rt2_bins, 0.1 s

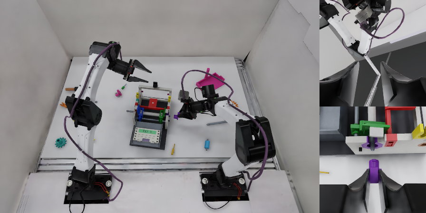R 305 -120 104, 14 85 -51, 99 -16 1, 12. L 364 33 322, -18 -91 -38, 77 -37 52, 39. Camera -170 -14 946, 53 -1 -85, -1 -100 0

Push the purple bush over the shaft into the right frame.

0 128 128 128 128 128 128 255 128 128 128 128 128 128 149
